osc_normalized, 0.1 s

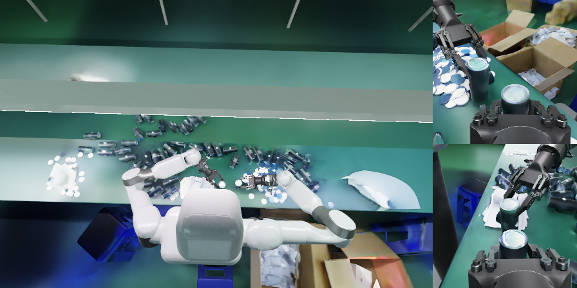R 278 -201 127, -1 82 -57, 99 10 12, 47. L 267 -85 121, -47 -67 -58, -79 60 -6, 47. Camera 39 -47 1330, 40 0 -92, 3 -100 1

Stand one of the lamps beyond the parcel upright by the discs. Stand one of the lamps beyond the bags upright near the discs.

[-0.029, 0.007, -0.054, 0.044, 0.030, -0.035, 0.95, -0.019, -0.015, -0.056, -0.017, 0.036, 0.025, 0.92]
